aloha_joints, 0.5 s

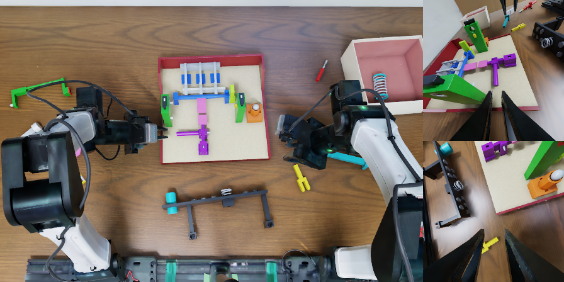R joints 1 91 57 -54 -30 -71, 272 -163 96, 3 50 -87, 96 -26 -11, 34. L joints 7 110 55 -31 64 102, 328 145 67, 16 -88 -45, -97 -4 -26, 16. Camera 24 27 900, 32 0 -95, 0 -100 0
[0.123, 1.912, 0.959, -0.538, 1.109, 1.781, 0.17, 0.021, 1.586, 1.002, -0.937, -0.528, -1.244, 0.37]

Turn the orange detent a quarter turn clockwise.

[0.123, 1.912, 0.959, -0.538, 1.109, 1.781, 0.18, -0.048, 2.083, 1.434, -1.068, -0.950, -1.705, 0.36]
